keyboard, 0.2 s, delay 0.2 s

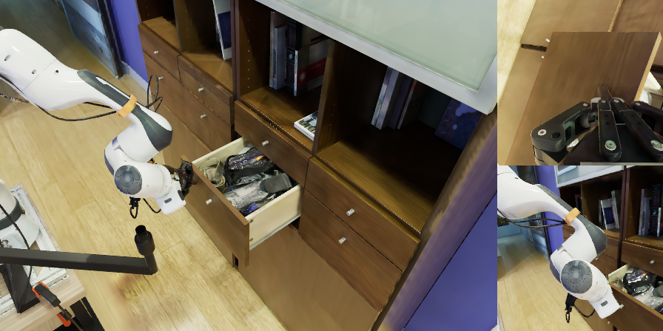R -174 871 825, 30 71 64, 29 -71 65, 0. Camera 1056, 0 69 72, 100 0 0

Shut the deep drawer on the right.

> d34 w26
